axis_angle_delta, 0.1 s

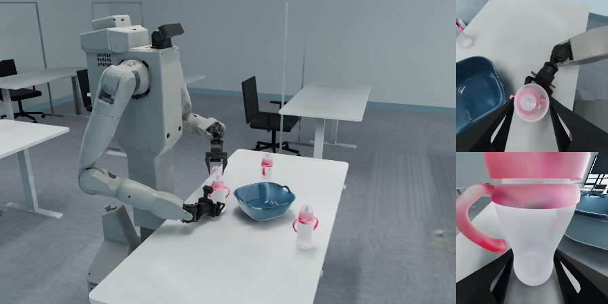R 354 -6 37, 28 94 -17, 96 -28 0, 65. L 348 -5 200, 21 -62 -76, -95 -32 0, 59. Camera 994 -1663 951, -31 89 -34, 94 33 0

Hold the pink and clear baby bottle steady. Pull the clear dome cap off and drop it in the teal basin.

right gripper: 2.4
left position: 0.6 0.5 1.4; rotation: 0.58 -0.50 0.65 1.8; gripper: 1.9
